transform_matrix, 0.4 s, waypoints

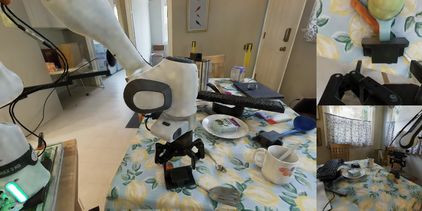R 476 -217 77, -2 0 -100, 95 -32 -1, 88. Camera 289 -526 482, 35 83 -43, 91 -41 -6
matrix: 0.323 0.946 -0.015 0.476 0.946 -0.324 -0.005 -0.217 -0.009 -0.013 -1.000 0.077; gripper: 0.088

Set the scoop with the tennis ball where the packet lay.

matrix: 0.309 0.951 -0.008 0.479 0.951 -0.309 0.000 -0.215 -0.002 -0.007 -1.000 0.042
